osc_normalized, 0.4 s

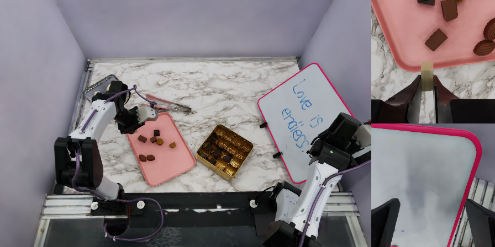R 138 -490 219, 28 -82 -50, -95 -32 0, 88. L 284 259 98, 14 -34 -93, -97 -25 -5, 13. Camera -176 45 953, 50 0 -87, -1 -100 0

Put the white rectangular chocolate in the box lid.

[0.000, 0.000, 0.000, 0.000, 0.000, 0.000, -1.00, 0.601, 0.388, -0.022, -0.049, -0.008, 0.607, 1.00]
